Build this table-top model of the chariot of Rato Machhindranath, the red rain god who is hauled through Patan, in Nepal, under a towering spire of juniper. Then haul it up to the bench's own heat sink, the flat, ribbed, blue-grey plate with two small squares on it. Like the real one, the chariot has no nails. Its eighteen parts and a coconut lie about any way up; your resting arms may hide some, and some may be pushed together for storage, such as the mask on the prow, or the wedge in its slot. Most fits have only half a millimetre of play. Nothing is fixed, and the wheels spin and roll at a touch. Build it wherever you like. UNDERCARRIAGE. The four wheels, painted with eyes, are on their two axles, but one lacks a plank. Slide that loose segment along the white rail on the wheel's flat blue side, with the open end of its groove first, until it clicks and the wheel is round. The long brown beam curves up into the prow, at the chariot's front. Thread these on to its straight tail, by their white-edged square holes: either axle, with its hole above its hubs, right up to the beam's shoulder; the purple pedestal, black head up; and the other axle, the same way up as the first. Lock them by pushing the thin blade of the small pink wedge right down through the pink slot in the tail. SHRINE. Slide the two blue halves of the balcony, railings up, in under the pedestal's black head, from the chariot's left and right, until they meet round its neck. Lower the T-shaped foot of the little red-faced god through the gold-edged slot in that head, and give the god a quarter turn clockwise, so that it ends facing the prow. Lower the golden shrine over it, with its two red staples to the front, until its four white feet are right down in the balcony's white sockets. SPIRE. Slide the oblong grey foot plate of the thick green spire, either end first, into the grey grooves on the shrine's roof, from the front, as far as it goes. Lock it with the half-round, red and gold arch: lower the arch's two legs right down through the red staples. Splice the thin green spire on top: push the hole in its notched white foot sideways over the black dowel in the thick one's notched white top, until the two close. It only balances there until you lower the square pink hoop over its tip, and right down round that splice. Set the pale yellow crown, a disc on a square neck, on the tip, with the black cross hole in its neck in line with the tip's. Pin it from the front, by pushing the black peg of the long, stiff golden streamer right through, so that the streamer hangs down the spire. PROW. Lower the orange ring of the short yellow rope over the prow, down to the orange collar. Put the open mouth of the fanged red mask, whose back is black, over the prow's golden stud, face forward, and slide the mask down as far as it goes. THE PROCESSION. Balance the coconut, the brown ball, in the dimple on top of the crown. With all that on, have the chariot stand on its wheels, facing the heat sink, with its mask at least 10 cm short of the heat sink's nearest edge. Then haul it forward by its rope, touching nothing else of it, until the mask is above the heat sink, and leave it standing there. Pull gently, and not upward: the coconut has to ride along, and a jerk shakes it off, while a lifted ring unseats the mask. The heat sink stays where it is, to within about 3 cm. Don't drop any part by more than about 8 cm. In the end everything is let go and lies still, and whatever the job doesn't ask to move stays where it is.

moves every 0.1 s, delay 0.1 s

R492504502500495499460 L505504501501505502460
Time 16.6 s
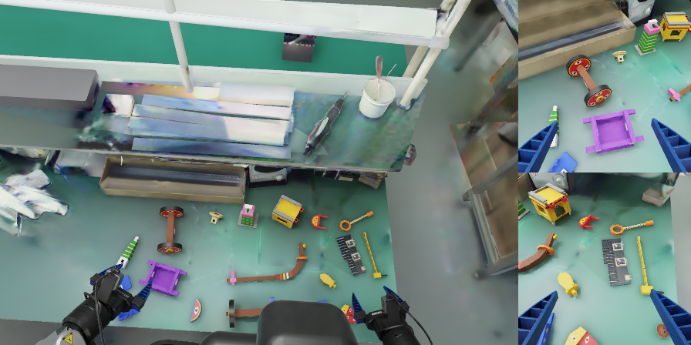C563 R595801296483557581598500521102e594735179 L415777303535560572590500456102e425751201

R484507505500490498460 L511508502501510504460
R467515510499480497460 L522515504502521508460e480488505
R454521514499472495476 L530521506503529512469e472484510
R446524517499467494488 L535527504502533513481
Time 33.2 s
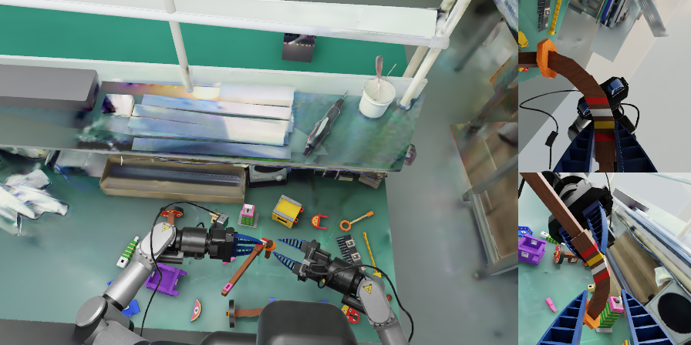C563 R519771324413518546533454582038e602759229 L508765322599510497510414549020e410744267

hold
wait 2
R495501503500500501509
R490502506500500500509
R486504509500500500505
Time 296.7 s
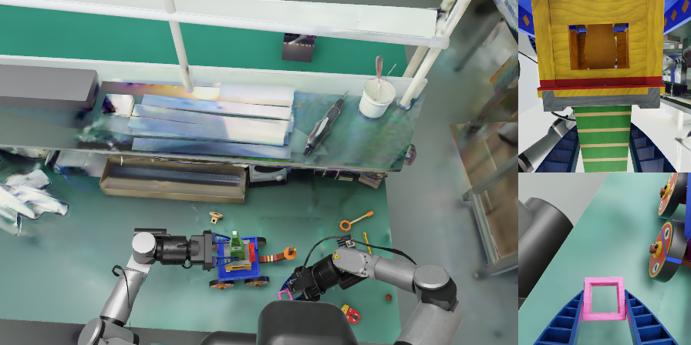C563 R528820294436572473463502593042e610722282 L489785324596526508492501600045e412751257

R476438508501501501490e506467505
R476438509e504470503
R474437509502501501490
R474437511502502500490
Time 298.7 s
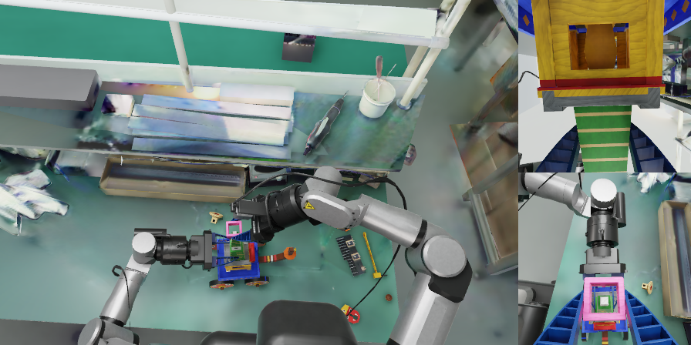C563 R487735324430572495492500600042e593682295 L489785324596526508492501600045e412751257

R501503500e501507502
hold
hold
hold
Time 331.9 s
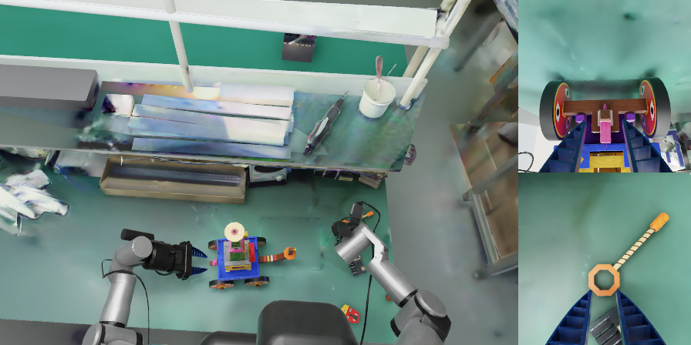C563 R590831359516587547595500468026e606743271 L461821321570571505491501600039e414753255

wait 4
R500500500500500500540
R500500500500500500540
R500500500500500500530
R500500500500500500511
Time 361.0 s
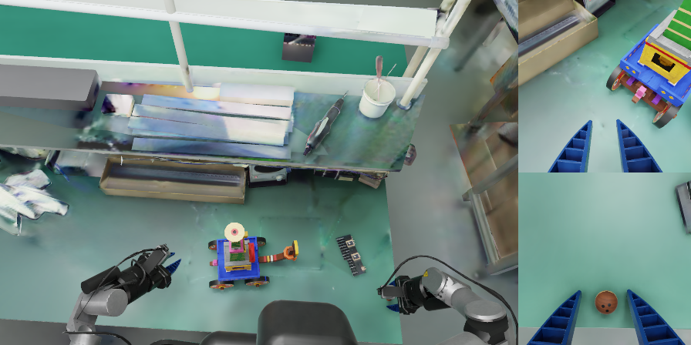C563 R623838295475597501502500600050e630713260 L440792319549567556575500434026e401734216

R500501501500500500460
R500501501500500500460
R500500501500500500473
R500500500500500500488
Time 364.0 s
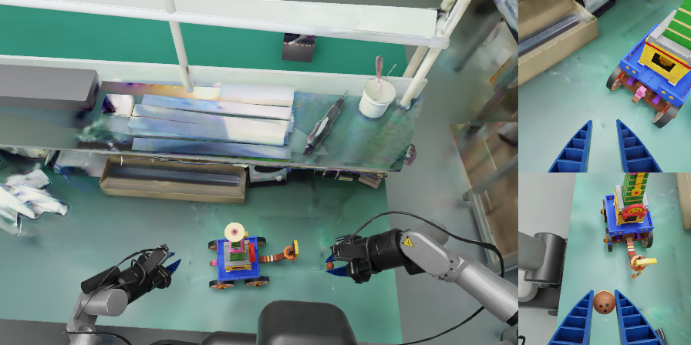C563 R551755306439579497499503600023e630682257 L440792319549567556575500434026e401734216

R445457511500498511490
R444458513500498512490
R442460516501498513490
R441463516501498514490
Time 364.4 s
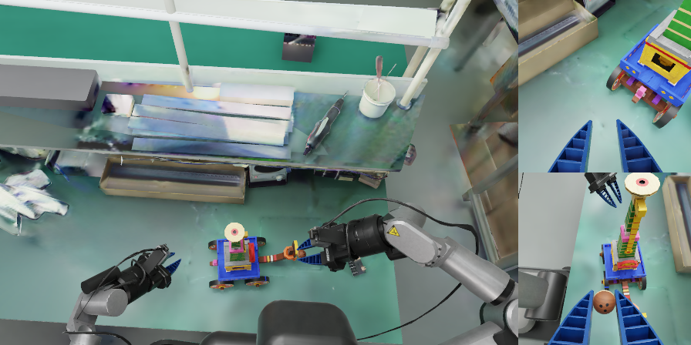C563 R529738310427568495496503600023e626685267 L440792319549567556575500434026e401734216

R439468517501498516490
R438472519500498517490e476525537
R438484521500498519490e472538536
R439494523500499521490
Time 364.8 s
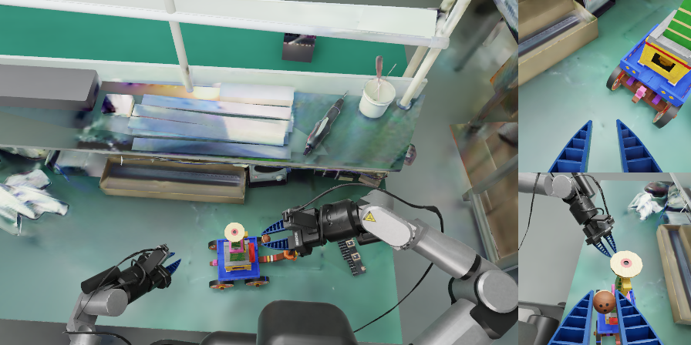C563 R504726317413549493493501600023e617692281 L440792319549567556575500434026e401734216

R454511519498499518490
R466521516498499514490
R482521511498500508490
R493515504498501504490
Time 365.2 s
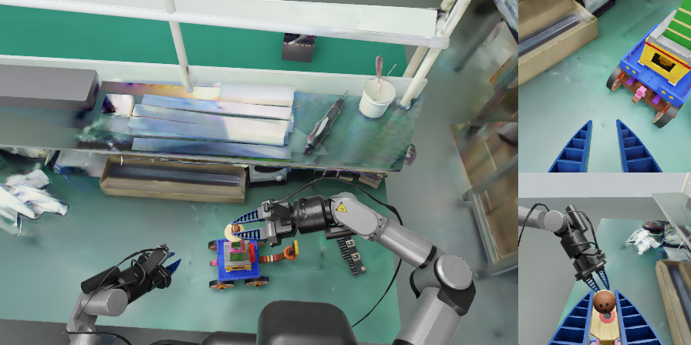C563 R486730323405529491490500600023e607709289 L440792319549567556575500434026e401734216

R499506502
R500502501
hold
hold
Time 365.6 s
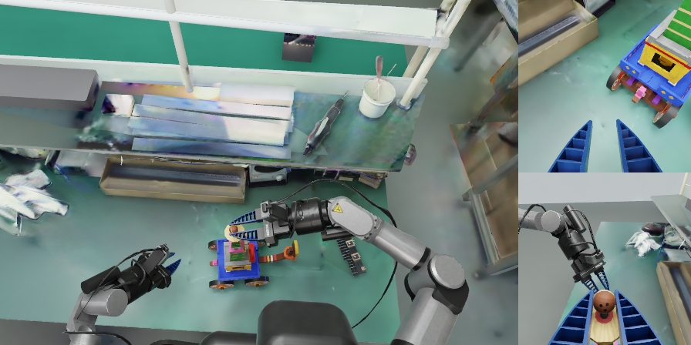C563 R485732324404526491491502600023e606713289 L440792319549567556575500434026e401734216

R501500500501500500490
R502501500
R502504500502500500490
R501506499
R501506499
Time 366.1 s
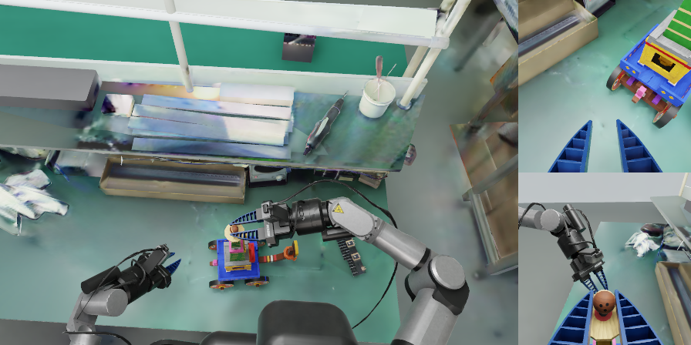C563 R486733324404526492491500600023e606713289 L440792319549567556575500434026e401734216

R500505499
R500504499
R500502500
hold
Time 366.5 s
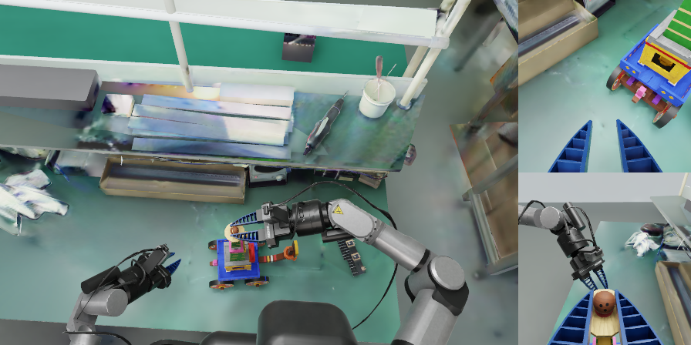C563 R486734324404526492491500600023e606714289 L440792319549567556575500434026e401734216

hold
R500501500500500500514
R500501500500500500514
R500501500500500500511
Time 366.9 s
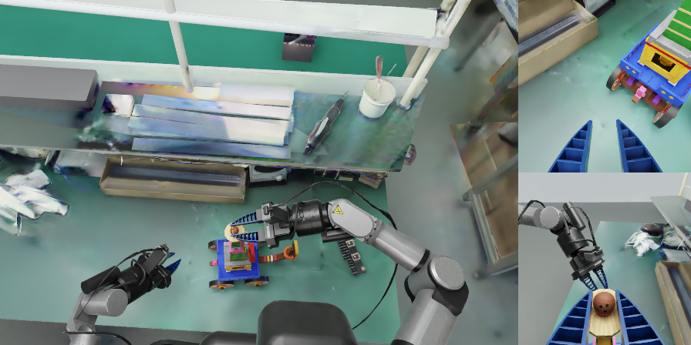C563 R486735324404526492491500600034e606714289 L440792319549567556575500434026e401734216

hold
hold
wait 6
R504498500
R508495500
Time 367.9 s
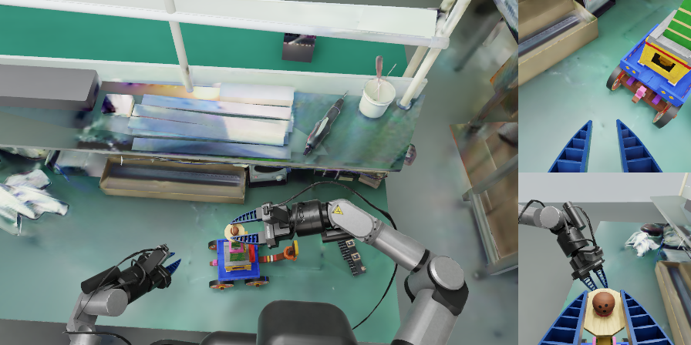C563 R486735324404526492491500600036e606714288 L440792319549567556575500434026e401734216

R517489500
R523485500
R527490493500505500500
R529497484500509500500
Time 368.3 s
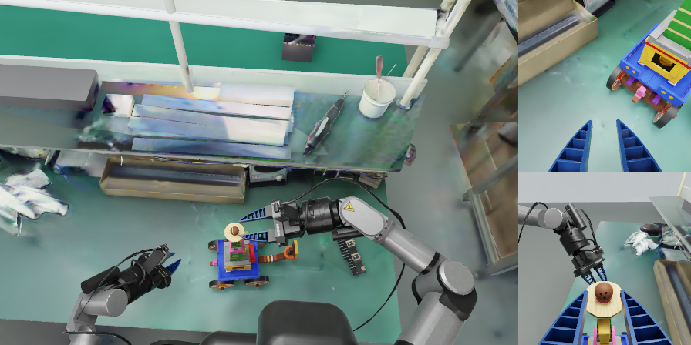C563 R493731324404526493493500600036e612712284 L440792319549567556575500434026e401734216

R532516470500516500500
R533529464500522500500
R533545460498523499500
R533551464498524500500
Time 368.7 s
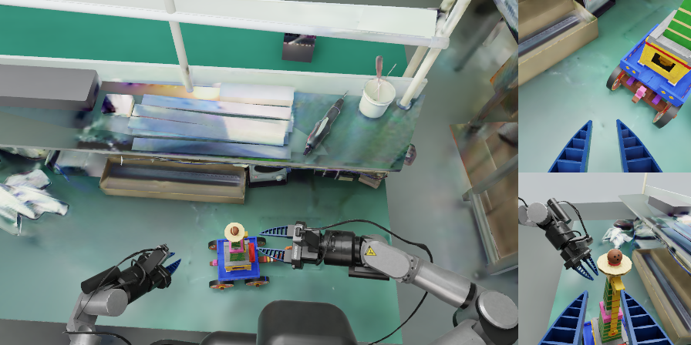C563 R506738316405525519519497598036e628708266 L440792319549567556575500434026e401734216

R532557472497525500500
R530560478496524501500
R528563486497523501500
R527564492496523501500e495543474
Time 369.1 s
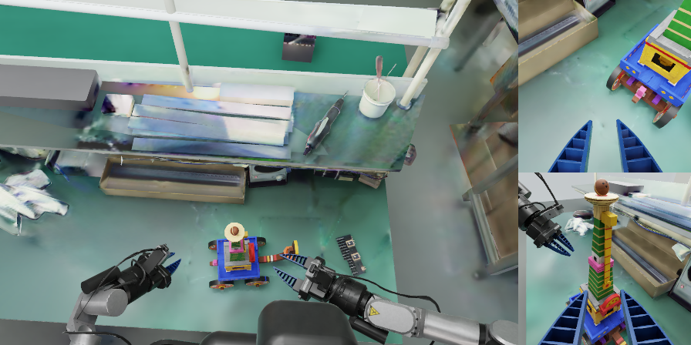C563 R521763308420525554555497583036e633714247 L440792319549567556575500434026e401734216

R526566499496521501500e489545477
R524566503498520501500
R524566508498520500500
R522566510498519500500
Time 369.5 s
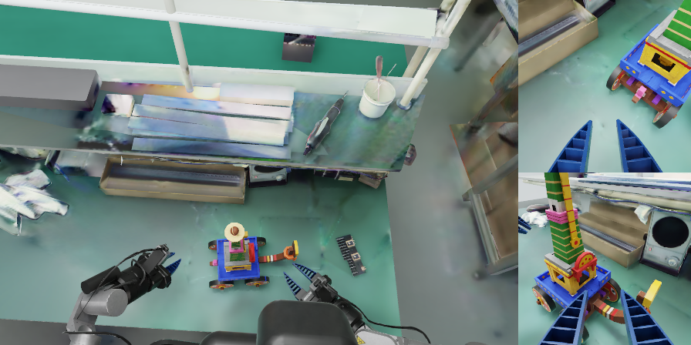C563 R530785310436525573575499566036e629731238 L440792319549567556575500434026e401734216

R521564515499517500500
R520564516499517500500
R519560519499515500500e462539491
R516557519499514500500e460536496
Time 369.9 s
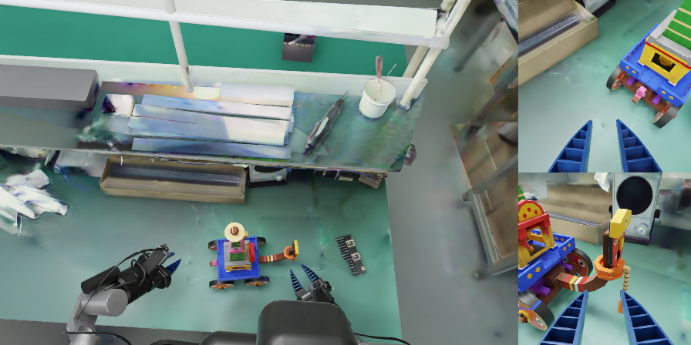C563 R538810316455526586589500546036e617748234 L440792319549567556575500434026e401734216

R514542517500511500500
R507527512500506500500
R504512507
R501503503
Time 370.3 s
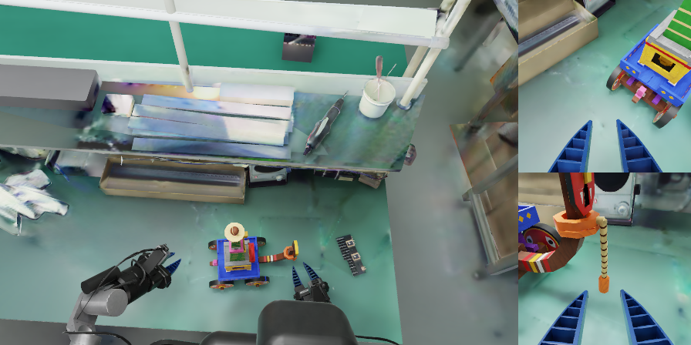C563 R542826321466526590594500535036e606757233 L440792319549567556575500434026e401734216

hold
R500499502
R500499502
R500499501
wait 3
R498500506
R495501511
R493504517
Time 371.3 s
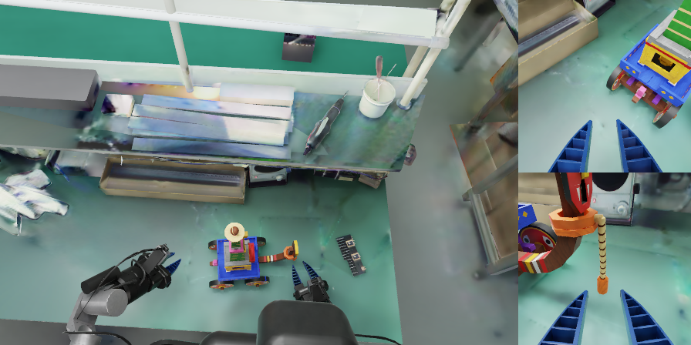C563 R542826323467526591594500535036e605758234 L440792319549567556575500434026e401734216

R493505520500501499500
R495504517
R496503513
R499503506
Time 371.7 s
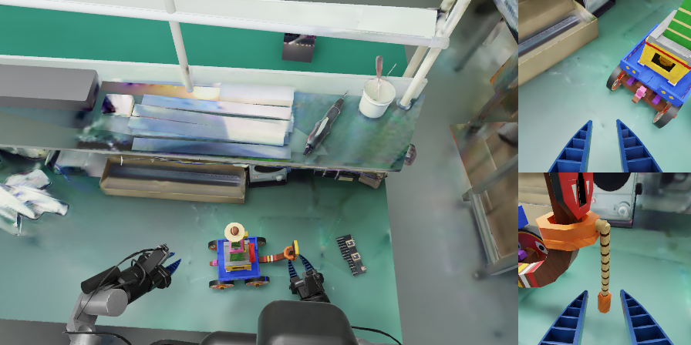C563 R539828330467526591594499534036e601760238 L440792319549567556575500434026e401734216

R500501503
hold
hold
R500501500500500501464
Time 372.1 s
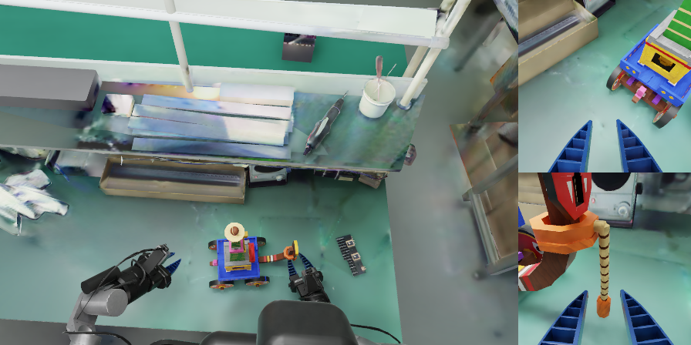C563 R539828331467526591594499534036e601760239 L440792319549567556575500434026e401734216

R500501500500500501464
R500500500500500500478
R500500500500500500487
R500500499500500500487
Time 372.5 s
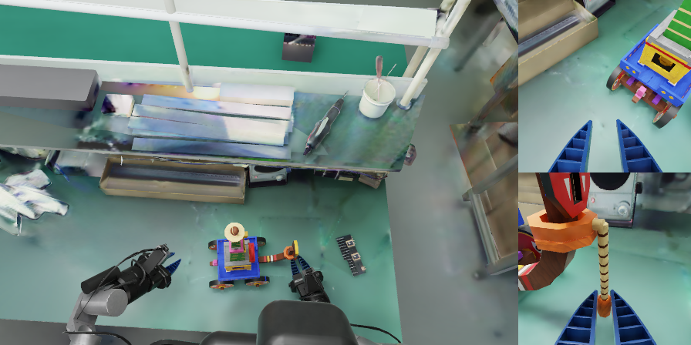C563 R539828331467526591594499534014e601760239 L440792319549567556575500434026e401734216

R500500499500500500487
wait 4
R502500500500499499490
R504499500500499498490
R507498501500497495490
R510497501500496494490
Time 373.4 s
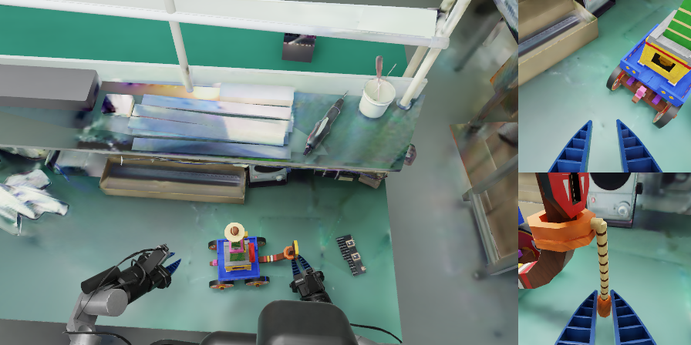C563 R540828331467527590593497535014e602759239 L440792319549567556575500434026e401734216

R515495502501495492490
R517493503502494490490
R519490504502493488490
R519488504502492487490
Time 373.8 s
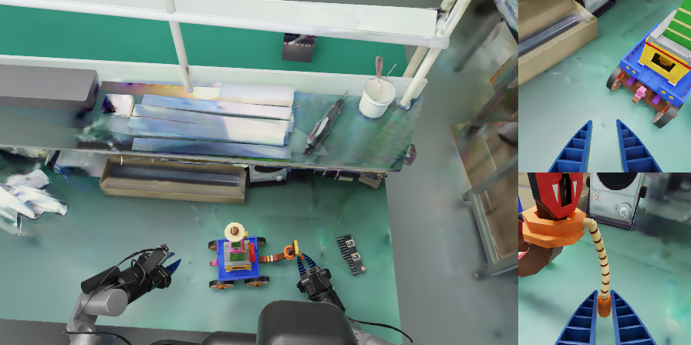C563 R545826331463530588589484542014e608755240 L440792319549567556575500434026e401734216

R518486504503492488490
R516485504503493489490
R514487503503494490490
R512487503502495492490
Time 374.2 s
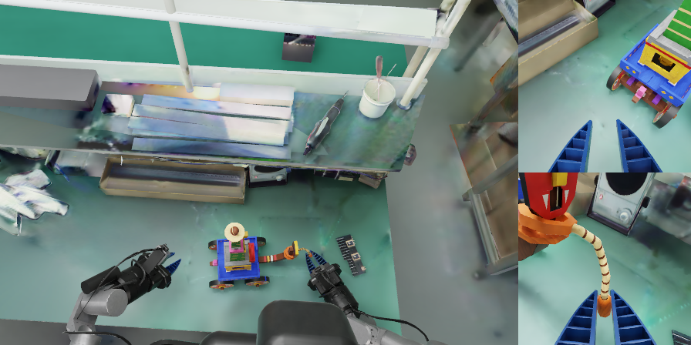C563 R552821332459533585580468551014e616748240 L440792319549567556575500434026e401734216

R511491502501496494490
R509491503501497496490
R508495502501498497490
R507497503e503497497
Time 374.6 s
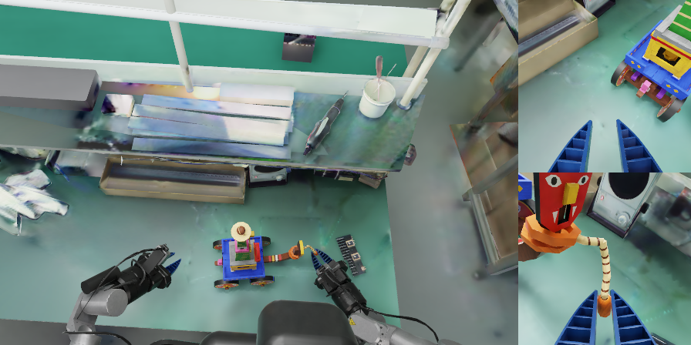C563 R556818333458534584575461554014e620744241 L440792319549567556575500434026e401734216

R508499502
R510501501
R512502500
R512501501
